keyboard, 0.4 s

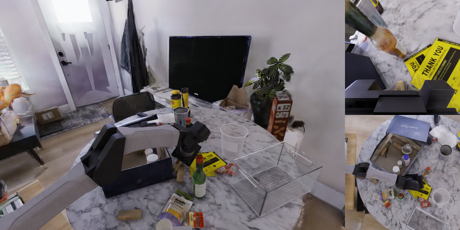R 4 532 581, -2 74 67, 80 41 -43, 40. Camera 554, -3 45 89, 100 6 0

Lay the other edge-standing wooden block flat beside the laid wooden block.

> a1 x40
